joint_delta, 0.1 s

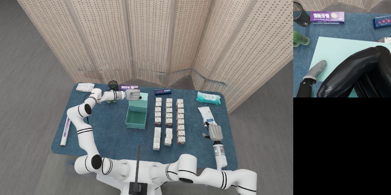R joints -12 -58 21 -95 78 -74 190, 301 -421 262, 36 58 -73, 90 0 44, 51, tips -22 92 128, -32 139 135, -30 88 80, -45 93 66, -61 88 57. L joints -80 -66 12 -58 119 58 -1, 530 96 281, 46 4 -89, 4 -100 -3, 59, tips -4 82 135, 11 136 145, 18 90 83, 33 90 74, 51 91 69. Camera -86 -44 1317, 50 4 -86, 7 -100 0

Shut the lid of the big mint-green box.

R500500500500500500500507t500500500i500500500l500500500 L530575468312450442643501t500501499i500500500m500500500r500500500
